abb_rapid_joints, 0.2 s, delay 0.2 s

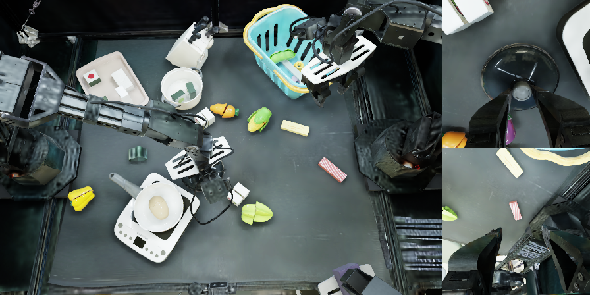R joints -26 -17 22 6 93 34, 72 -248 215, -14 -9 -99, 51 -86 1, 51. L joints -4 24 8 0 58 60, -23 43 32, 0 0 -100, -44 90 0, 26. Camera -267 -10 806, 36 0 -93, -2 -100 -1
T_ROB_R: MoveAbsJ [-25.9,-17.0,21.8,6.1,92.9,34.5], vmax, fine, tool0;
T_ROB_R: g_MoveTo 51.4;
T_ROB_L: MoveAbsJ [-4.2,23.7,8.2,-0.4,57.7,59.6], vmax, fine, tool0;
T_ROB_L: g_MoveTo 25.8;

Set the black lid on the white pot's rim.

T_ROB_R: g_MoveTo 50.9;
T_ROB_L: MoveAbsJ [-4.3,22.6,7.4,-0.4,59.6,59.5], vmax, fine, tool0;
T_ROB_L: g_MoveTo 0.0;
